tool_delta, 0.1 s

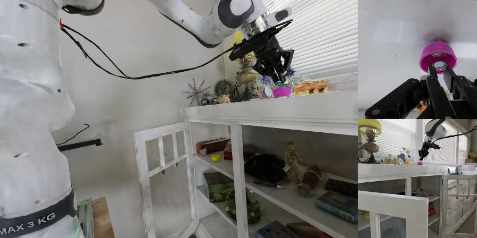R 365 -71 521, 46 87 18, -41 3 91, 18. Camera -7, -1 7 100, 100 9 0

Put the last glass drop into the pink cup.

R493501505497499503482
